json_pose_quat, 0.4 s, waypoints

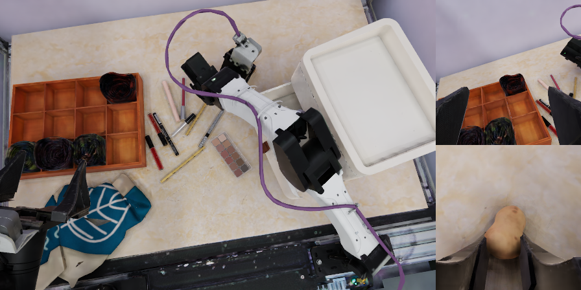R 542 -134 19, 60 -68 -41, -76 -65 -4, 30. L 276 263 318, 94 -30 13, -29 -95 -15, 89. Camera 157 6 764, 23 -4 -97, -16 -99 0
{"right": {"position": [0.542, -0.134, 0.019], "rotation": [0.213, 0.758, -0.362, 0.498], "gripper": 0.030}, "left": {"position": [0.276, 0.263, 0.318], "rotation": [0.061, 0.642, -0.151, 0.749], "gripper": 0.089}}

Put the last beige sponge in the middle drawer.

{"right": {"position": [0.544, -0.133, 0.021], "rotation": [0.207, 0.753, -0.366, 0.506], "gripper": 0.012}}
